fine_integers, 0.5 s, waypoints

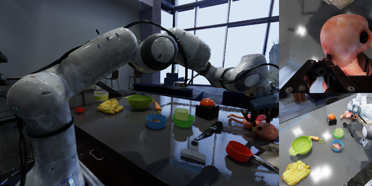R 722 -477 50, 27 -20 -94, -40 87 -29, 46. Camera -110 -447 345, 73 65 -21, 67 -75 -2
72197,-47663,4969,-6574,28235,-3742,4630

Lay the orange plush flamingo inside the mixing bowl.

70016,-44291,15464,-6549,28230,-3571,607
